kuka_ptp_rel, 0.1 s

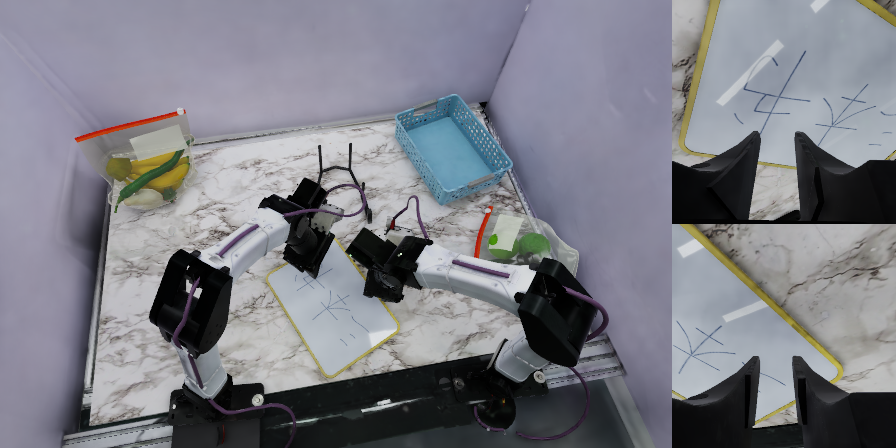R joints 51 93 62 -45 13 67, 203 -62 60, 30 4 -95, -27 -95 -12, 29. L joints -33 106 77 -50 11 0, 273 91 61, 5 -26 -97, -57 -80 18, 32. Camera -105 48 971, 48 -3 -88, -8 -100 -1

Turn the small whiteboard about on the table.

R: PTP_REL {A1 -1.24, A2 1.70, A3 1.98, A4 -0.33, A5 -1.87, A6 -4.64}
R: GRIP(27.7)
L: PTP_REL {A1 -0.11, A2 -2.34, A3 -2.80, A4 1.17, A5 -1.13, A6 -3.77}
L: GRIP(31.0)
